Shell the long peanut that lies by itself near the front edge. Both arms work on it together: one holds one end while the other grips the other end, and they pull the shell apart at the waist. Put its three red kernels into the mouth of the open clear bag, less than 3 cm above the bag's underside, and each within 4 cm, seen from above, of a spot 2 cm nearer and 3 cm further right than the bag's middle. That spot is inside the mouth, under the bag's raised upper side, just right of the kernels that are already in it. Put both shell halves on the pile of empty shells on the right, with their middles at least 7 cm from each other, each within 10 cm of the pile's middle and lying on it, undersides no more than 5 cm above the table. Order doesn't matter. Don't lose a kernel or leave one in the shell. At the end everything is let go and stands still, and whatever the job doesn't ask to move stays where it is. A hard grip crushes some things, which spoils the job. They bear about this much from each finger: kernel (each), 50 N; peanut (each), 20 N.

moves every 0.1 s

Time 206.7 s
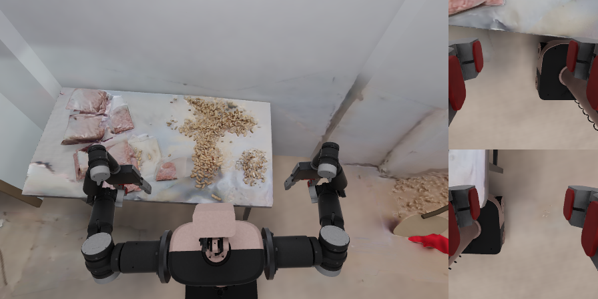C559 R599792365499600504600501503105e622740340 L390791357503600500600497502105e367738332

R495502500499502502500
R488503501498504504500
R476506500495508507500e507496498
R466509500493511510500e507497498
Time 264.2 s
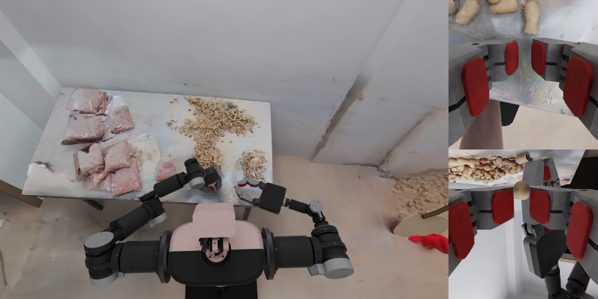C559 R519814372408514538461496408014e621787275 L488831376521597509592477532023e421751333

hold
hold
hold
hold
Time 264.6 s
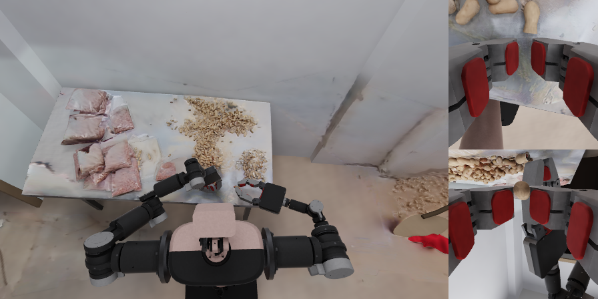C559 R519814372408514538461496408014e621787275 L488831376521597509592477532023e421751333

hold
hold
hold
hold
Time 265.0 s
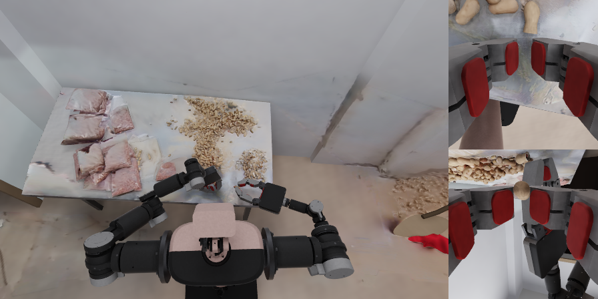C559 R519814372408514538461496408014e621787275 L488831376521597509592477532022e421751333

hold
hold
hold
hold
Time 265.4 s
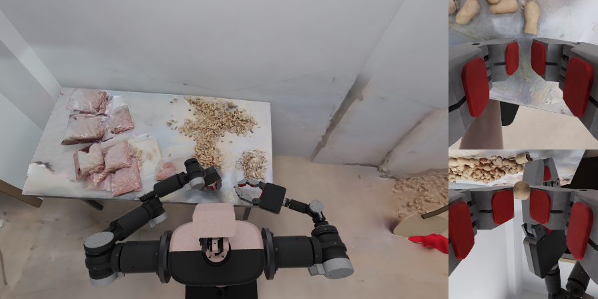C559 R519814372408514538461496408014e621787275 L488831376521597509592477532021e421751333

hold
hold
hold
hold
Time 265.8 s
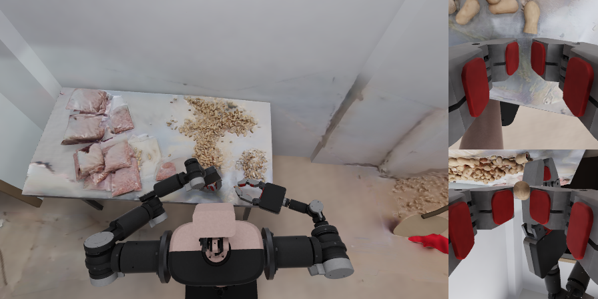C559 R519814372408514538461496408014e621787275 L488831376521597509592477532022e421751333

hold
hold
hold
hold
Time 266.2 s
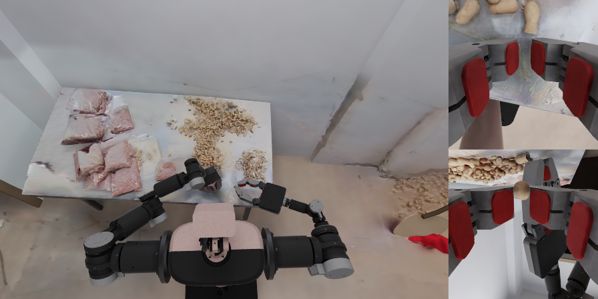C559 R519814372408514538461496408014e621787275 L488831376521597509592477532022e421751333

hold
hold
hold
hold
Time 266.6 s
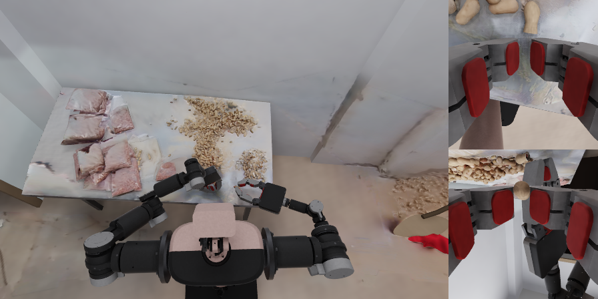C559 R519814372408514538461496408014e621787275 L488831376521597509592477532020e421751333

hold
L501500501500501500508
L501500502500501500505
L502499504499501500509
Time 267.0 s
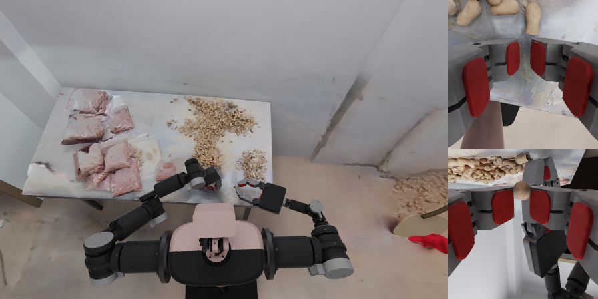C559 R519814372408514538461496408014e621787275 L488831377520597509592478531027e421750333

L503499506499502500513
L502498507499502501509
L501499507499502501512
L500500509
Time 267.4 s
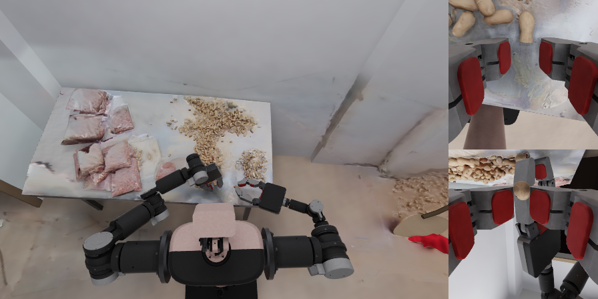C559 R519814372408514538461496408014e621787275 L489831379520598507593479529040e423745334

L498502510
L498503508
L498504505
L499504502
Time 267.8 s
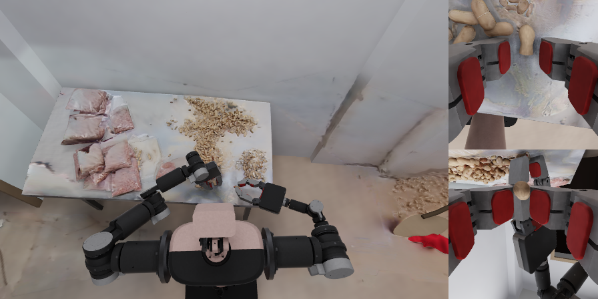C559 R519814372408514538461496408014e621787275 L488832382520598507593479529042e424743334

L500504501
L501504500500500500492
L500503500500501500495
L500502500500501500509
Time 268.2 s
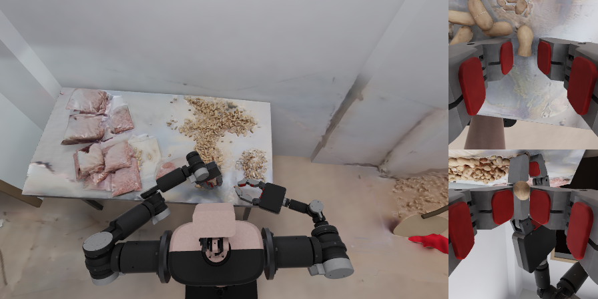C559 R519814372408514538461496408014e621787275 L488833383520598507593479529028e424743334

L501501500500500500495
hold
L500500500500500500495
L500500500500501500495
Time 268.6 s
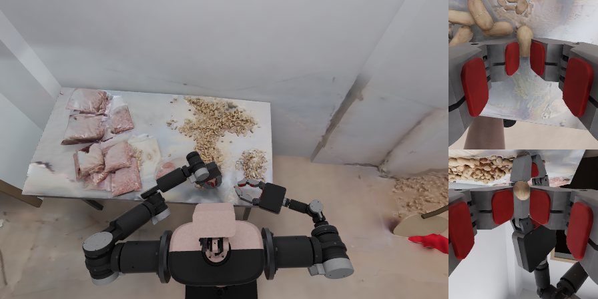C559 R519814372408514538461496408014e621787275 L488833383520598507593479529022e424743334

hold
hold
hold
L500498499
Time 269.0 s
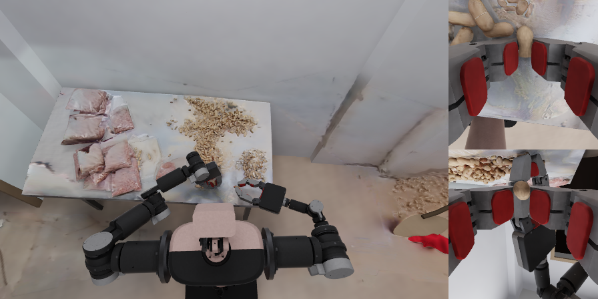C559 R519814372408514538461496408014e621787275 L488833383520598507593479529021e424743334

L500496498
L499495492501502500500
L498495488502503500500
L498498489502503500500
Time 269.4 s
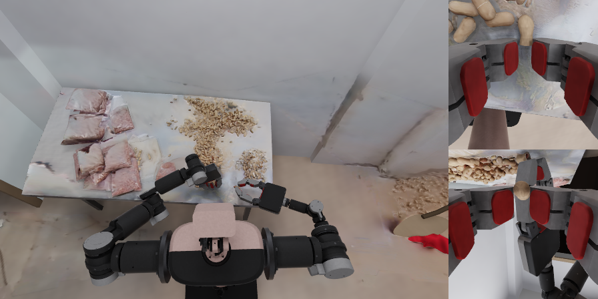C559 R519814372408514538461496408014e621787275 L488831379520598508594478525022e422746334

L498499491502503501500
L499500495
hold
hold
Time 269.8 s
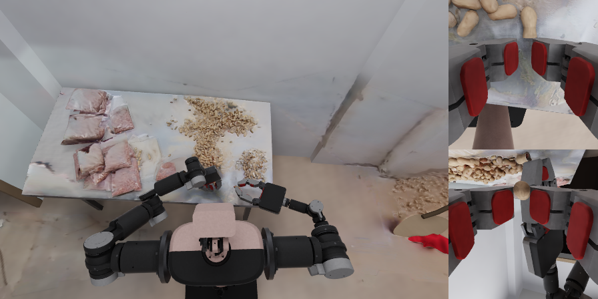C559 R519814372408514538461496408014e621787275 L488831377520598509595479523022e421749334

hold
L500500501499499500500
L501499503499498499500
L503499504499497499512
L504499505498497500512
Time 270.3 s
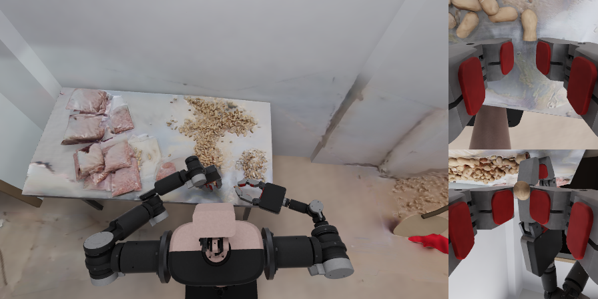C559 R519814372408514538461496408014e621787275 L488831378520598508594479527032e422747334

L503499506498497500508
L501500507498498499509
L500502508
L498502508500499500505
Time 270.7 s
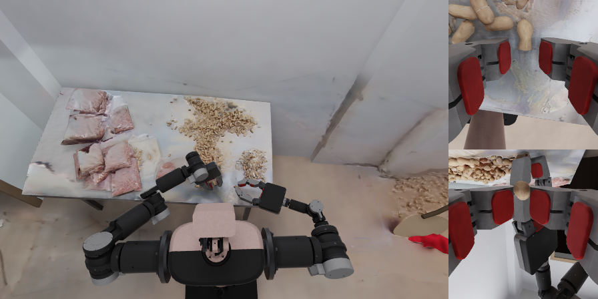C559 R519814372408514538461496408014e621787275 L488832382520598507593479530039e424743334

L498503505
L499505502
L500505501
L500504500500500500495
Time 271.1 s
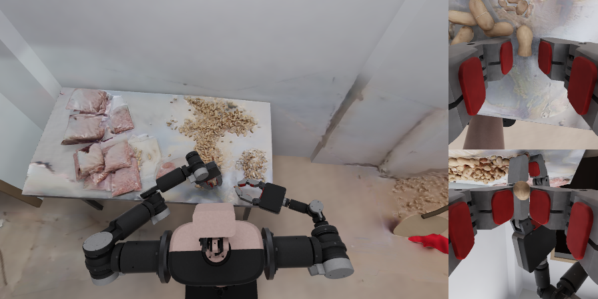C559 R519814372408514538461496408014e621787275 L488833383521598507593478530029e424743334

L499502500500500500489
L500503499
L500502500500500500492
L500501500500500500495
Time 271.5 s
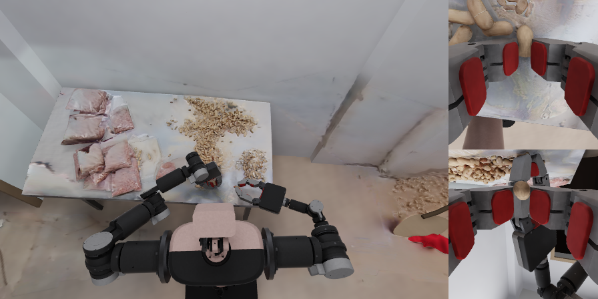C559 R519814372408514538461496408014e621787275 L488834383521598507593478530020e424744334

hold
L500500500500500500495
L500500500500500500495
hold
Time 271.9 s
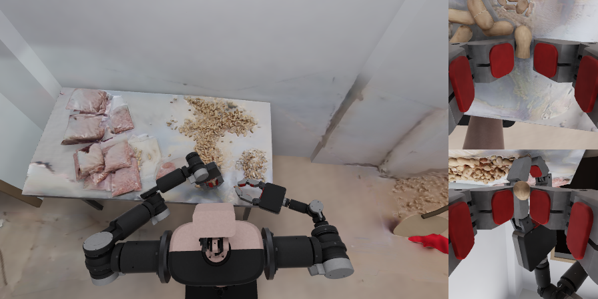C559 R519814372408514538461496408014e621787275 L488834383521598507593478530011e424744334

hold
L500500500500500500505
hold
hold
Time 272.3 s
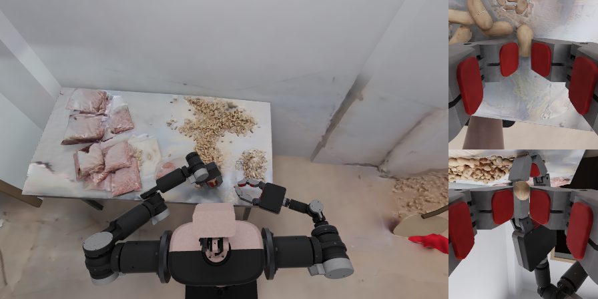C559 R519814372408514538461496408014e621787275 L488834383521598507593478530014e424744334

hold
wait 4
L500499500
L500497498
L500496497
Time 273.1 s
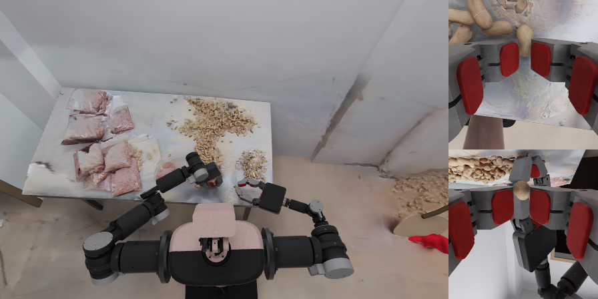C559 R519814372408514538461496408014e621787275 L488833382521598507593478530014e424744334

L499495493501502501500
L498495489502504501500
L498497489502503500500
L498498491502502500500
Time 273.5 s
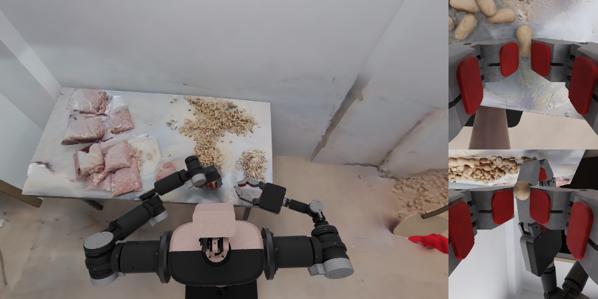C559 R519814372408514538461496408014e621787275 L488831378520598509594478525014e421748334

L499499495
hold
hold
hold
L496499498499502501500
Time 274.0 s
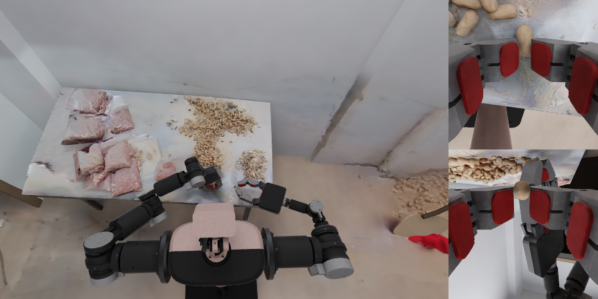C559 R519814372408514538461496408014e621787275 L488831377520597509594478524014e420749333

L492498495498505502500
L486497492497508504500
L482496489497510504500
L481496489497512504500
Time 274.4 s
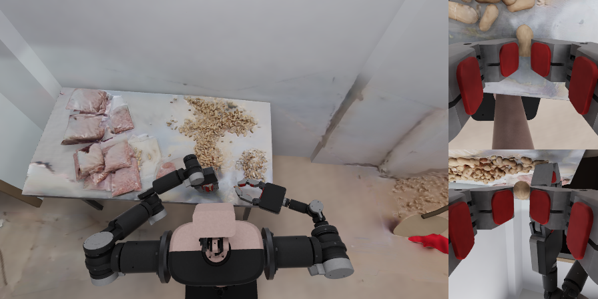C559 R519814372408514538461496408014e621787275 L481830373515599502598484512014e420746335

L481496489497513505500
L482497492499518505500
L483498494500524505500
L483498495500526505500
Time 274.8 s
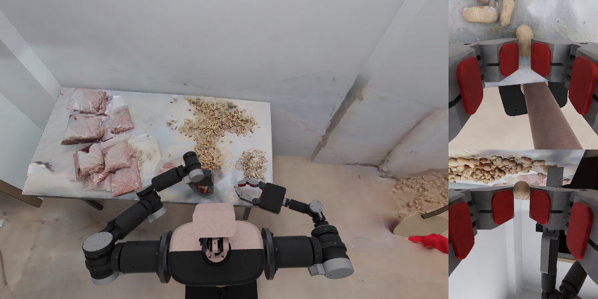C559 R519814372408514538461496408014e621787275 L474829369509600498599491486014e419743336

L484498496500527505500
L485498496500528505500
L486498496501528505500e507499497
L490499498501529504500e506505497
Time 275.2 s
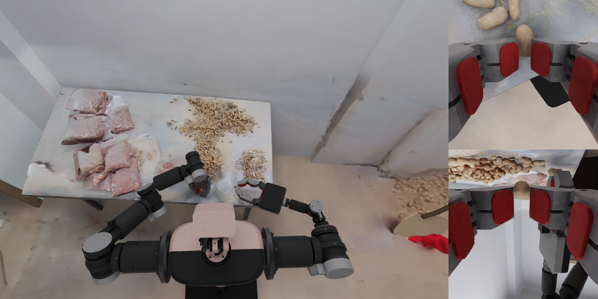C559 R519814372408514538461496408014e621787275 L467828368498600497581500442014e421740336

L496500497501531502500
L497500498502532501500
L497501499502532501500
L500501499502531501500
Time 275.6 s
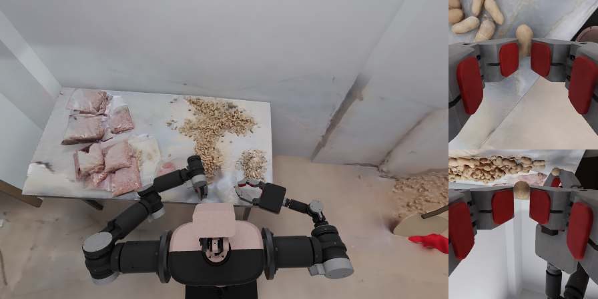C559 R519814372408514538461496408014e621787275 L466828367496600501544503410014e421742336

L501501499502532500500e499513496
L505503500503531499500e499519494
L511504499504530499500
L510504500505530499500
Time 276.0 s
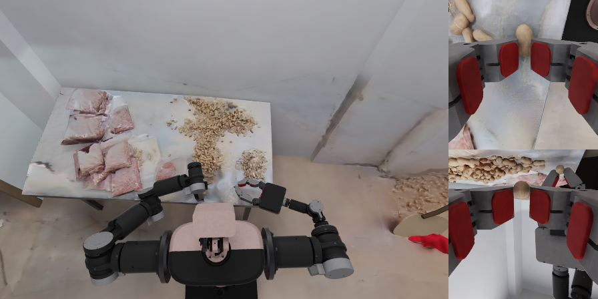C559 R519814372408514538461496408014e621787275 L468829367498600507504507400014e420746335

L510505500504530499500
L509506500504527499500e497518494
L508505501504523499500e499521491
L508507498502514498500
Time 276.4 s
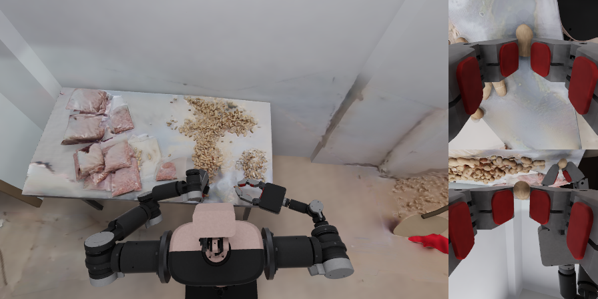C559 R519814372408514538461496408014e621787275 L473832367504599514462514409014e418753333

L505507499501506498500
L502505500
L501503500500502500500e508513489
L500502500500501500511e510515488
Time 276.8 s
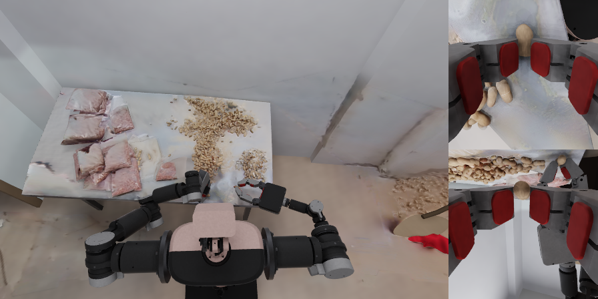C559 R519814372408514538461496408014e621787275 L474833368506599515458516411018e418757331

L502501497500500499511
L501499499500500500511
L500499500500500500511
L500498500500500500512e506505495
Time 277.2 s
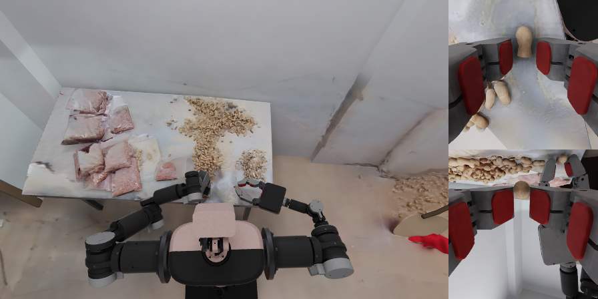C559 R519814372408514538461496408014e621787275 L474833368506599515458516411036e419758329

L500497500500500500510e508505494
L501493499500500499514
L498489500500500500514
L497487500500500500516
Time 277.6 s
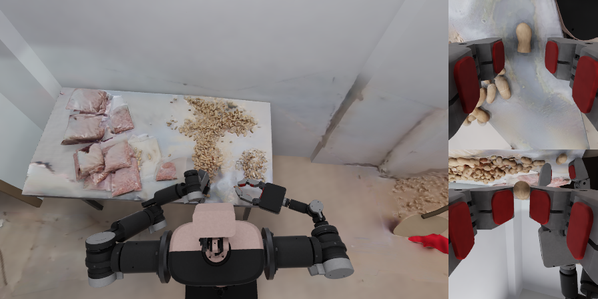C559 R519814372408514538461496408014e621787275 L473830367506599514458516411058e421758329

L496486500500500500513
L495486500500500500520
L494486500500500500516
L494486500500500500523
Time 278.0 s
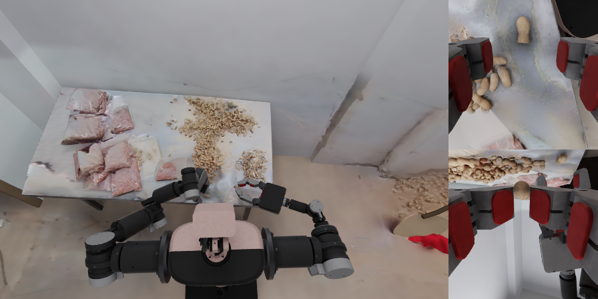C559 R519814372408514538461496408014e621787275 L471824367506599514458515411087e421756330

L494486500500500500517
L495489500500500500513
L497493501500500500508
L499497500
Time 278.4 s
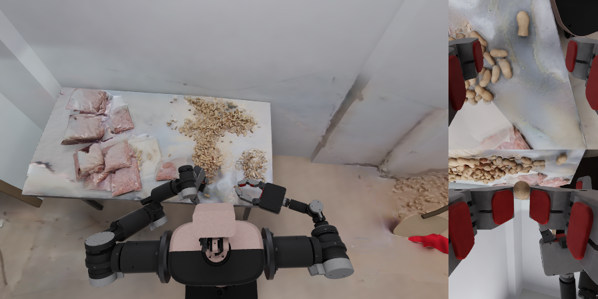C559 R519814372408514538461496408014e621787275 L469821367506599514458515411106e421755331

hold
hold
hold
L493496499500499501500
L485493499500498501500
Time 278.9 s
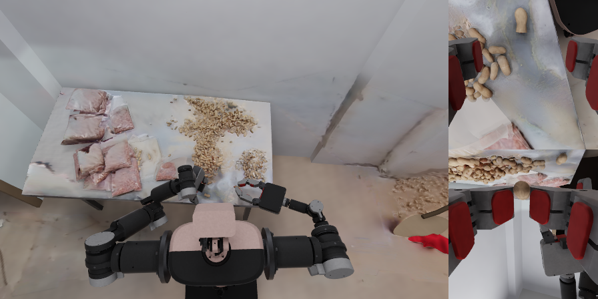C559 R519814372408514538461496408014e621787275 L468820367505599514458515411106e421755331

R494501503 L473486499499497503500
R488501505 L462481498498496504500
R474501511501500499500 L456481500498496504500e481491511
R463503516502500499500 L453484501497495503500e475490512
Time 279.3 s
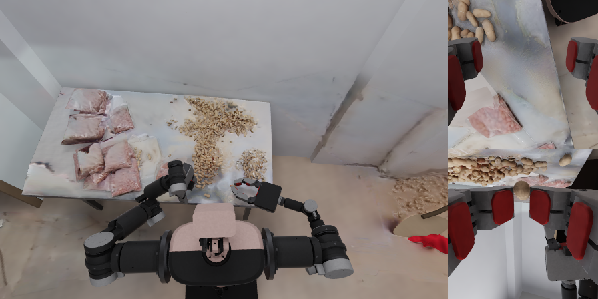C559 R514815375409515538461496408014e618789278 L453813365500599511462510408106e416752333

R459503517503500500500 L450488504497494503500
R457502518 L449491506497494502500
R455502519502501500500 L449492506497494502500
R455502519503501499500 L450493506497494502500e463490508
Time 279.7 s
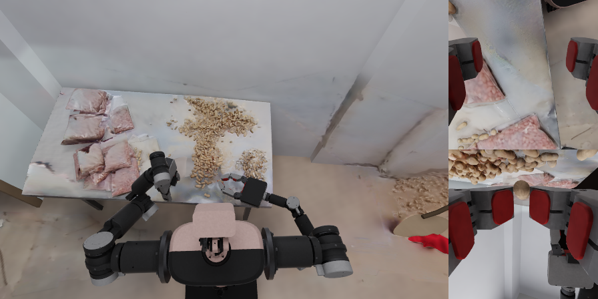C559 R496816382409514539460500408014e606792285 L431809367495600506470504405106e405751336

R455502518 L463495504497496501500e467489507
R455501519502500500500 L474496504499497501500
R456502519503500500500 L488498502
R454502519 L497499500
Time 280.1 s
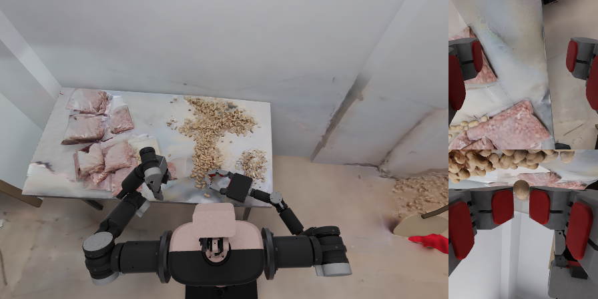C559 R474819391410514540460504409014e591791295 L419807368493600504474502403106e395748338

R455502518502500500500
R455501519 Le492494502
R460503517501500499500 Le490493502
R462503516
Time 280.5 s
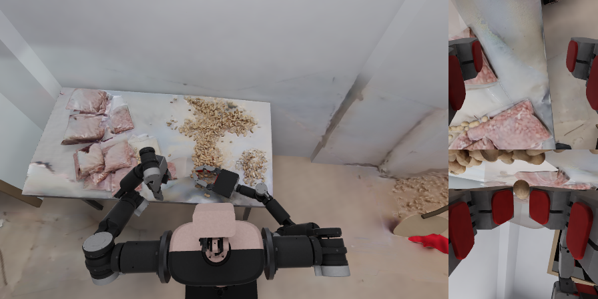C559 R456821398410514541460507409014e578784307 L419807368494600504474502404106e394747338

R473504510496499498500
R483508505491497496500
R488507503492496494500e505485528
R490508502491496494500e505482528
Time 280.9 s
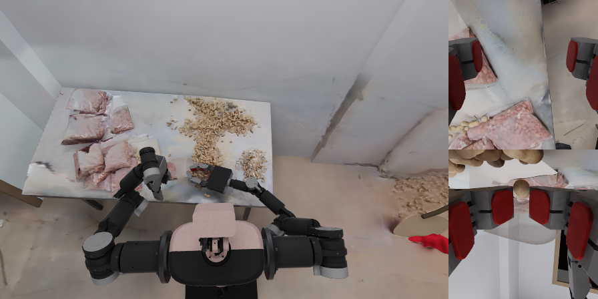C559 R448824400410524535463498407014e574777318 L419807367493600503474502404106e393746338

R492510500493495493500 Le493494502
R492508501494496493500 Le493494502
R494504501501495490500
R495502500507493487500
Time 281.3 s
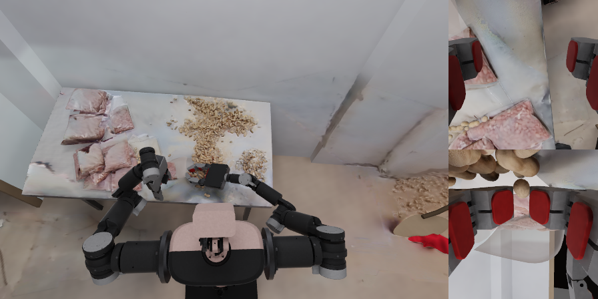C559 R446827400412538528470499405014e573768327 L419807367494600503474502404106e392745338

R495500500511492485500e503484516
R496501499513492484500e501486513
R497502498515491484500
R496500498514491484500
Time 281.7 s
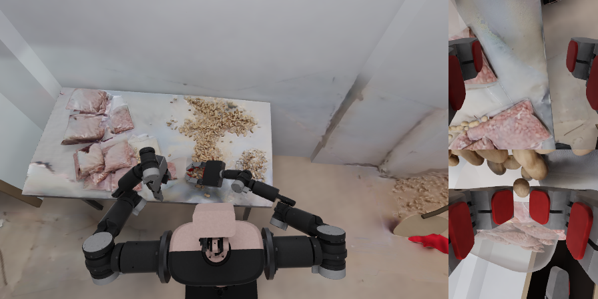C559 R445828400418550527481520404014e572763332 L419807367493600503474502404106e392745338

R496500499512493485500
R496499499513493486500e481493496
R497500499509494490500e483497494
R496499499505496494500
